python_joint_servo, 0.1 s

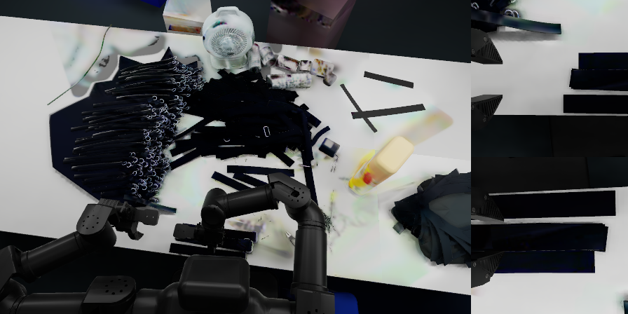R joints -88 -8 104 -107 -131 67 -45, 229 39 35, -2 0 -100, 100 -9 -2, 42. L joints -47 96 -57 -151 5 52 -72, 256 315 111, 0 -1 -100, -100 9 0, 42. Camera 79 -48 1267, 39 1 -92, 5 -100 1
right.servo_j([-1.542, -0.148, 1.823, -1.862, -2.281, 1.165, -0.792])
right.gripper.move(0.042)
left.servo_j([-0.822, 1.683, -0.998, -2.635, 0.084, 0.903, -1.262])
left.gripper.move(0.042)

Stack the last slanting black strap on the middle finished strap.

right.servo_j([-1.600, -0.182, 1.784, -1.868, -2.305, 1.215, -0.767])
